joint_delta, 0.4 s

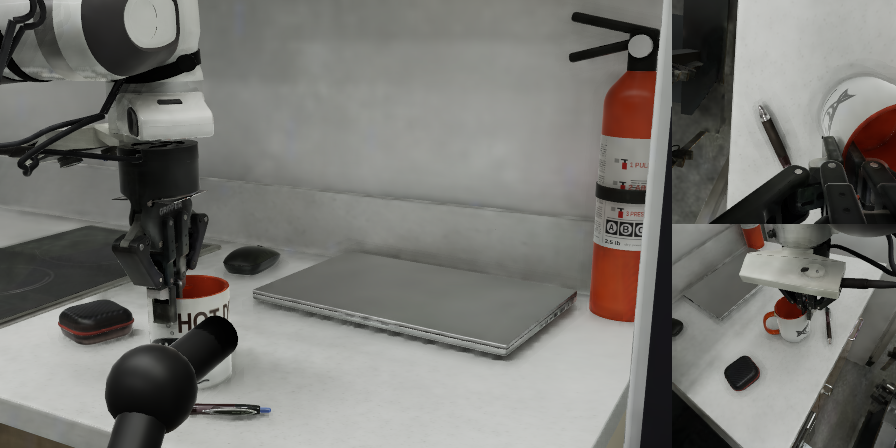R joints -9 -7 22 -141 3 134 90, 458 97 87, 1 0 -100, 98 18 1, 5. Camera -117 -449 350, 83 51 -23, 52 -85 0

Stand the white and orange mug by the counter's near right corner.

R488455476513513438409496
